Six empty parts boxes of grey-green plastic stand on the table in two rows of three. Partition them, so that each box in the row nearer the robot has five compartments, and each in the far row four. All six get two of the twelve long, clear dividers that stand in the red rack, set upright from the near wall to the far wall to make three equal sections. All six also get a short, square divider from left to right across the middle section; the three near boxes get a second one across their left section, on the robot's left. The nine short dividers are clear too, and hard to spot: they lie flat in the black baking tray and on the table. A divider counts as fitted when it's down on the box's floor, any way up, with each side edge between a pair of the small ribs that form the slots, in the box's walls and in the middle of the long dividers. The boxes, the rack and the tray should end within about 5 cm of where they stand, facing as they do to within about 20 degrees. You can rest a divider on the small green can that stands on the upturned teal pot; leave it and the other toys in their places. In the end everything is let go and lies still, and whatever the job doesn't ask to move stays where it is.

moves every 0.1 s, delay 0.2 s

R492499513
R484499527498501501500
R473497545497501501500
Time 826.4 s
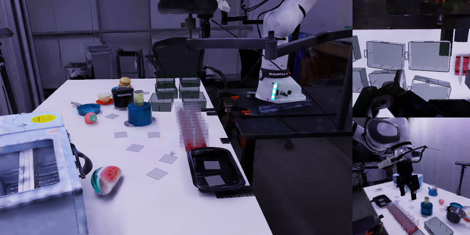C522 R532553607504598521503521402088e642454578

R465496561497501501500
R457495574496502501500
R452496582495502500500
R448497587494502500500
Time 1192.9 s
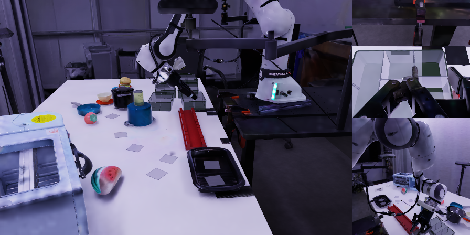C522 R521617600576565505506501400048e546481608

hold
hold
hold
hold
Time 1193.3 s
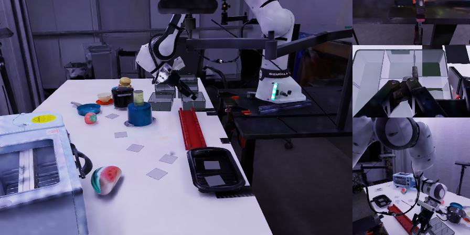C522 R521617600576565506506501400048e545482608

R501499500500500499514
R501499500500500499514
R501498500500500499514
R501498500500500499507
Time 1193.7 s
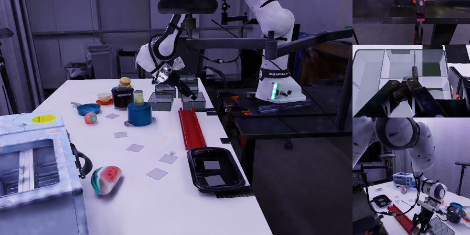C522 R521617600576565506506501400051e545482608

hold
hold
hold
hold
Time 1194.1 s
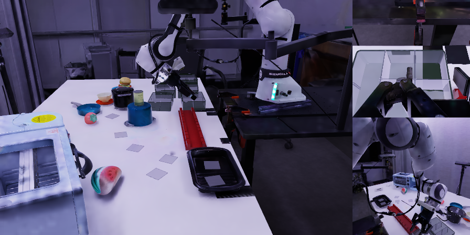C522 R521617600576564506506502400062e545482608

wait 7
R500493499
R500486499
R499474498500500501500
R498464497499500503500
R488457487499500506500
R481453478498500508500
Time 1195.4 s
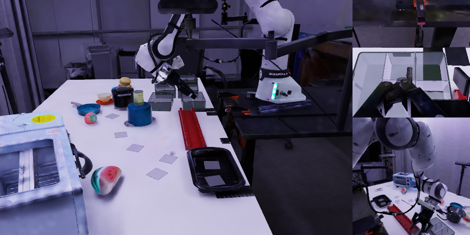C522 R520615600577564507507502400062e546481607

R469457464498499511500
R459463454498498512500
R449468445498497515500
R442472439498497517500
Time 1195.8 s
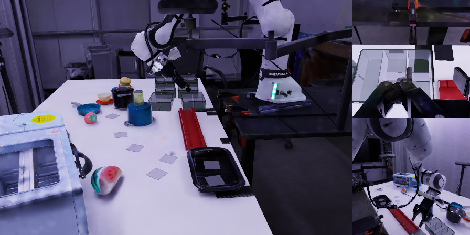C522 R512604594572569507508502400062e549475603

R437475436497497519500
R434476436497498521500
R432478437496498523500e500495474
R431480437495498523500e498497475
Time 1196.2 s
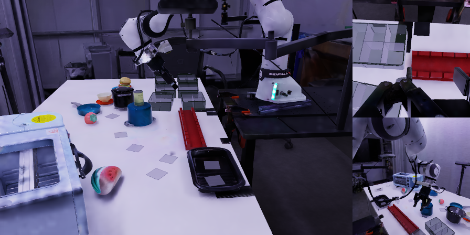C522 R495596576559580509513502401062e549473597

R431484436495497523500
R430489436495497523500
R429502437495497522500
R427516439495497522500
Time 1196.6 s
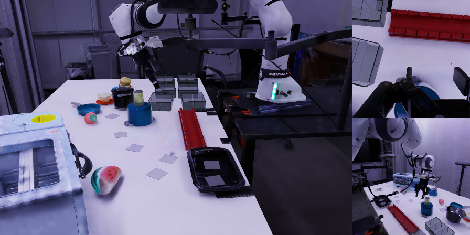C522 R475590556539592508516502401062e547474589

R429535443495497521500
R431550447495497519500
R441562456496497517500
R449568464496498516500
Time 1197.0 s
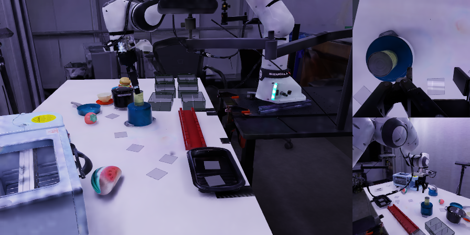C522 R456592537518598505520501402062e542479583

R462567476497498514500
R471564485497498512500
R480554493498499509500
R485546497498499506500
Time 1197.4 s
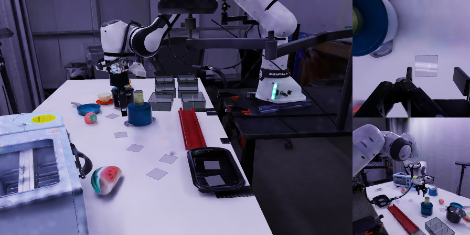C522 R444612526505600502523501403062e534492578

R487534498499500505500
R488527498499500504500e494518490
R489515498500500504500
R490507497500500504500
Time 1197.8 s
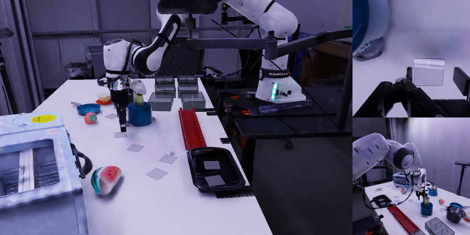C522 R443627526501600501523500403062e530501576

R491500495499500503500
R492498496498500503500
R493498497498500502500
R494499498
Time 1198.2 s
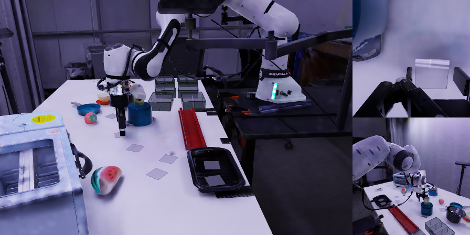C522 R441630526500600502524502403062e530504574

R496499498
R498500498
hold
hold
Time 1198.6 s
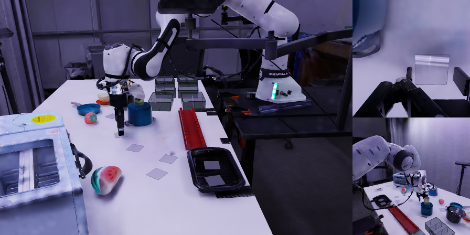C522 R440630525499600501523501403062e530504574

hold
R500502501
R499504500499500501500
R499506500
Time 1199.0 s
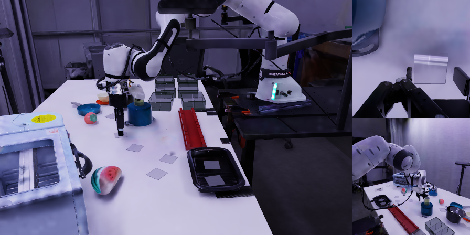C522 R440630525498600500523501403062e530504574

R501508501
R502509501
R503508501501500499500
R503505501
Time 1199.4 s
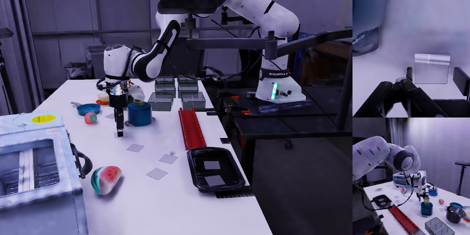C522 R439631525497600500523500403062e529505574

R501502500
hold
hold
hold
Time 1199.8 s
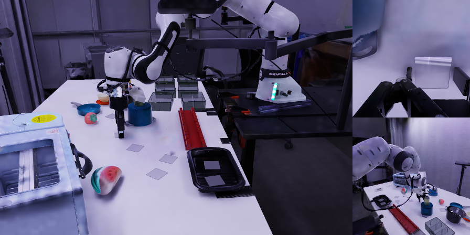C522 R440633525498600500523500403062e529505574

R501501501501500500474
R501501501501500500474
R501501501501500500476
R501501502501500500485
R501501502501500500486
